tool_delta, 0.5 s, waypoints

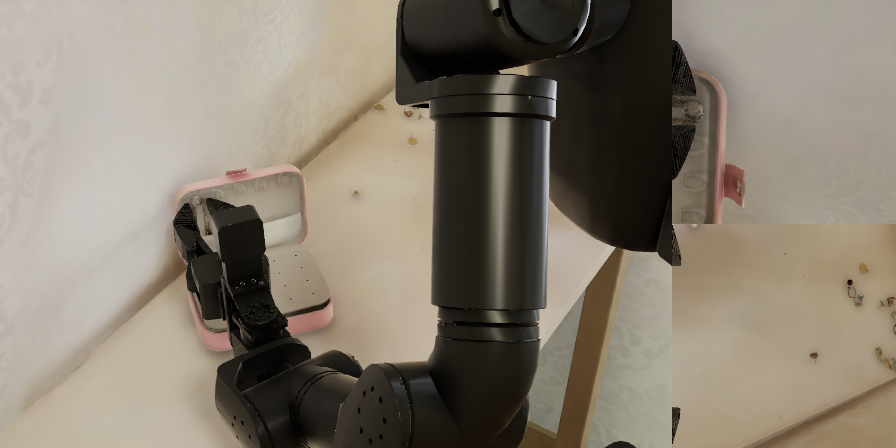R 354 872 1215, -37 84 40, 75 1 66, 92. L -161 848 1044, -34 2 94, 94 0 34, 19. Camera 964, 0 64 77, 100 0 0

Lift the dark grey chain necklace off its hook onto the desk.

L511499496500500500497
